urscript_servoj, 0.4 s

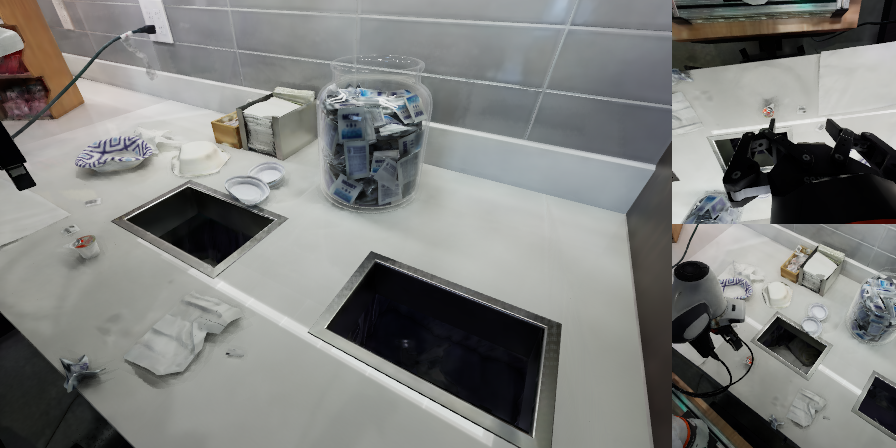R joints 3 -35 10 -163 9 130 9, 322 79 134, 0 3 -100, 6 100 3, 88. Camera 245 -575 381, 64 46 -61, 58 -82 -1
servoj([0.0598, -0.6121, 0.1743, -2.8526, 0.1611, 2.2716, 0.1497])
rq_move(0)

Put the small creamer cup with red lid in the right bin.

servoj([-0.0359, -0.4563, 0.1090, -2.8895, 0.0756, 2.4543, 0.0327])
